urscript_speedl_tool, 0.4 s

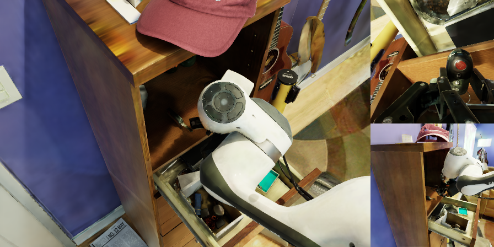R 87 719 501, 7 86 50, -97 18 -17, 32. Camera 764, 1 83 56, 100 -1 0

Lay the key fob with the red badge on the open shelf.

speedl(in_tool([-0.056, 0.044, 0.032, -0.04, -0.09, -0.09]), a=5)
rq_move(255)
